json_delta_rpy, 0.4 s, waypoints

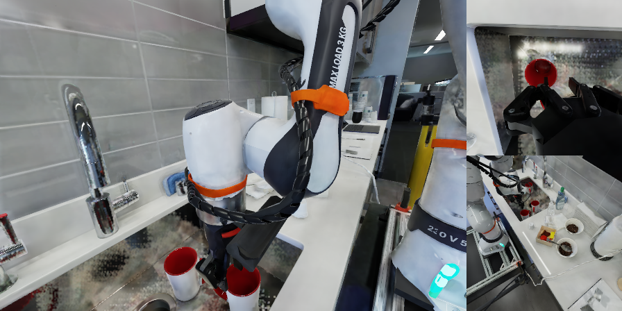R 315 251 -4, 1 -7 -100, -8 99 -8, 44. Camera 106 452 354, 64 -70 -32, -74 -67 -5

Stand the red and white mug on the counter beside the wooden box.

{"arm": {"position": {"x": 2.3, "y": -1.8, "z": -65.4}, "rotation": {"roll": 0.0, "pitch": 0.2, "yaw": -0.1}, "grip": 0.43}}
